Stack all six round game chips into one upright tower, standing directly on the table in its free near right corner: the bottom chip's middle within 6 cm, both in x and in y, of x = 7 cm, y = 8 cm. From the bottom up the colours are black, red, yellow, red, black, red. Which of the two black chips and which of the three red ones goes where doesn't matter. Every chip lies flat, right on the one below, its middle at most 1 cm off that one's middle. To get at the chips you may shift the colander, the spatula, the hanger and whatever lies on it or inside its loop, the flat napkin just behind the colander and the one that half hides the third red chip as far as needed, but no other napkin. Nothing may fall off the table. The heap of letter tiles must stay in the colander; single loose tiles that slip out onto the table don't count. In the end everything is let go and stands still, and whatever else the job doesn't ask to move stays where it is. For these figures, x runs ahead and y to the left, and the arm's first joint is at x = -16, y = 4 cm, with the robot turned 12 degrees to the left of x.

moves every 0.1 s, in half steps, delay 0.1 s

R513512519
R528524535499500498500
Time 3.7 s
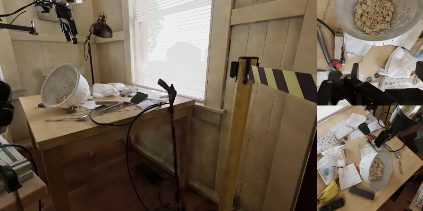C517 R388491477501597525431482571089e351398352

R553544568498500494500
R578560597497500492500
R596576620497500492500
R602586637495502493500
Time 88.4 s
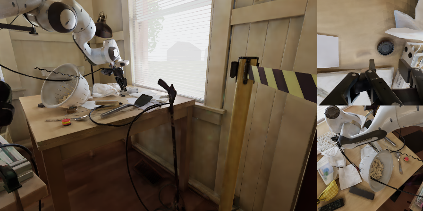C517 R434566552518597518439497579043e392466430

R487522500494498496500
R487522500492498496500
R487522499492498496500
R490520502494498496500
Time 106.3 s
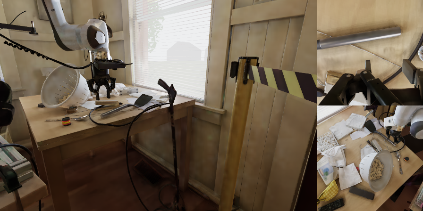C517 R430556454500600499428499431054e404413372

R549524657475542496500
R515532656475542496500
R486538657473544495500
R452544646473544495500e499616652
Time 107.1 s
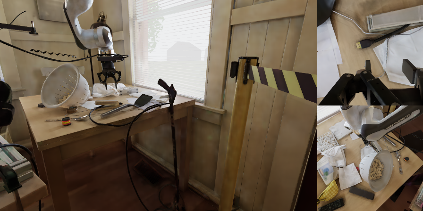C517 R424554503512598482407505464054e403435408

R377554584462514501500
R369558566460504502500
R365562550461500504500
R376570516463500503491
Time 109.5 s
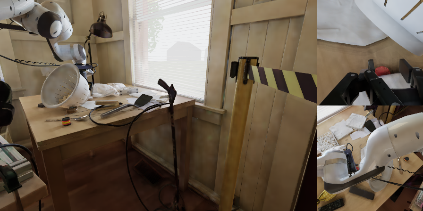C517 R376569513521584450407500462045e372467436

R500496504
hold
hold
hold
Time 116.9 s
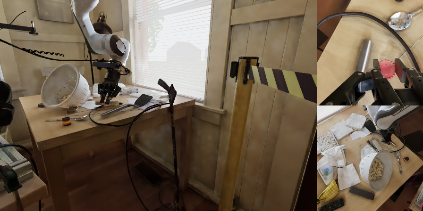C517 R427562449475585453409496542030e406427397

R387470369497538492490
R384474377499528492490
R386478382503516490490
R403490399505508490490
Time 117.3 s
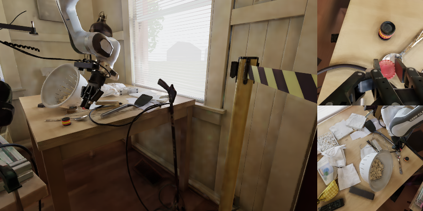C517 R410562429467582454417498556030e399416389

R422502416505506490490
R455506448507504489490
R481508477507504491490
R499506498506504493490
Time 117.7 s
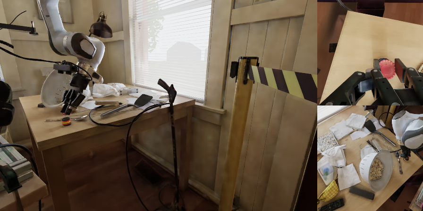C517 R397564416468583454418499557030e392410384

R510504509506504493490
R513504512506504493490
R515504512506504493490
R515504512504504494490
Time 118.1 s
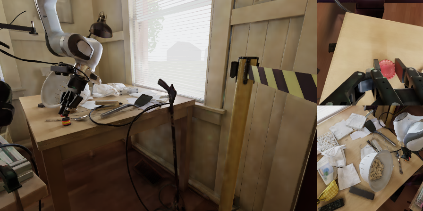C517 R396565415468583455418500557030e392410384

R514504510505504496490
R515504512505502496490
R515504512505502496490
R513504512505502496490
R515502512505502496490
R512502508
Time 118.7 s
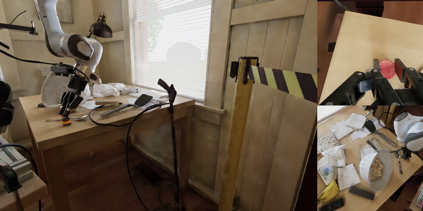C517 R397565416468584456418499558030e392410384

R508500505
R506500504
R503498503
hold
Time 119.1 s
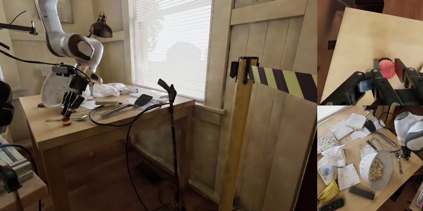C517 R398565416468585457419499559030e392410384

hold
hold
hold
hold
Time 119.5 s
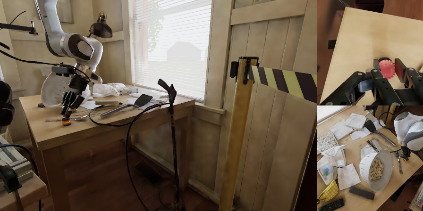C517 R398565417469585457419500558030e392410384

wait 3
R496500495
R493502492
R490504491
R490506489
R490508489
R492508490
R493508492
R493510494
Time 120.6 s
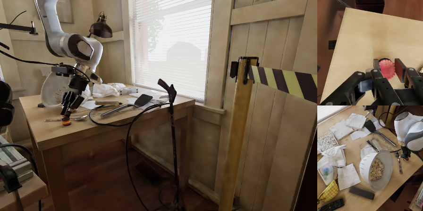C517 R398566416469585457419500558030e392410384

R493508494
R493508494
R494508496
R494508496
R494508496
R496506495
R499504496
R500500500
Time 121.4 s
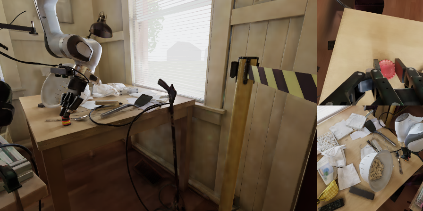C517 R397567416469585457419500558030e393410384

R502500499
hold
R502498499499500498524
R502498499499500498524
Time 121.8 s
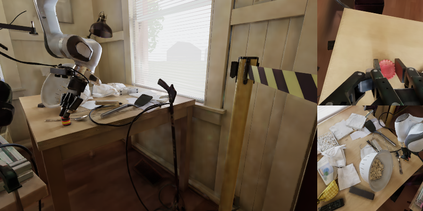C517 R397567416469585457419500558031e393410384

R502498499500500500523
R501498502500500500514
hold
hold
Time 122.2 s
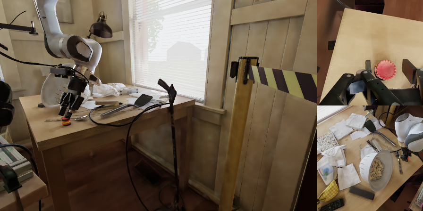C517 R397567415469585457419500559054e393410384

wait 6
R501484502
R501468504
R510444511
R516424515
R536408534
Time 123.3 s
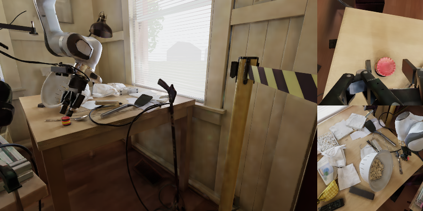C517 R398564417470586458419501559054e391409383

R552398549
R557412556
R555432556498498507500
R533460537497498510500
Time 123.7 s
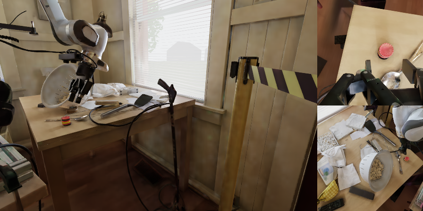C517 R407552424473586458419503559054e386406381

R513482519497500510500
R498496505498500511500
R493502498498500511500
R492502496498498511500
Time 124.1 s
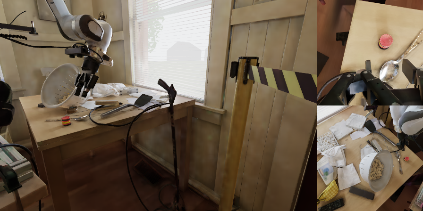C517 R411548428473587458419503559054e386406381

R492500496497498510500
R496500500497500510500
R496500501498502507500
hold
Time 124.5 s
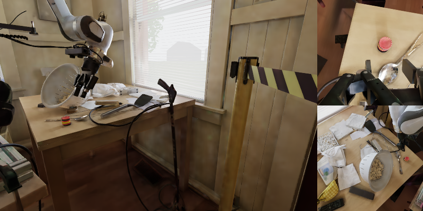C517 R410548427470585457419501558054e387406381

hold
hold
hold
hold
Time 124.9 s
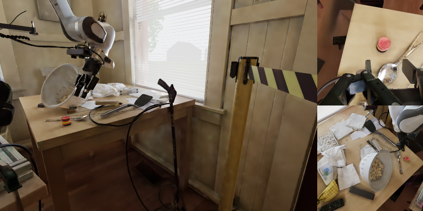C517 R410548428468584457419500559054e389407382

hold
hold
R501498497
R501498497
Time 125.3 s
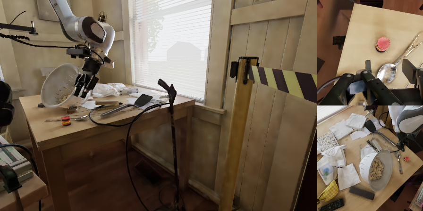C517 R410548428468584457419500558054e389407382

hold
hold
hold
hold
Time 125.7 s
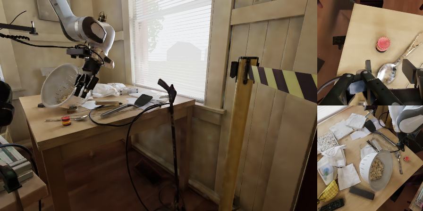C517 R410548428468584457419500559054e389407382

hold
hold
hold
hold
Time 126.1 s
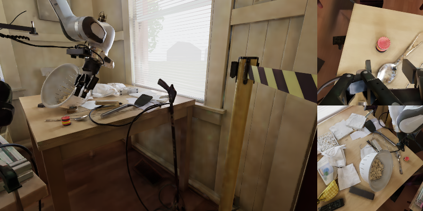C517 R410548428468585457419500559054e389407382

hold
hold
hold
hold
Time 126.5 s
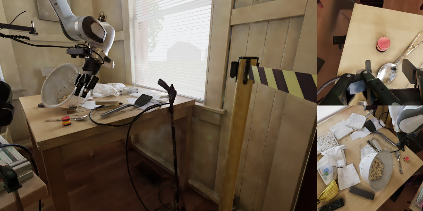C517 R410548428469585457419500559054e388407381

done
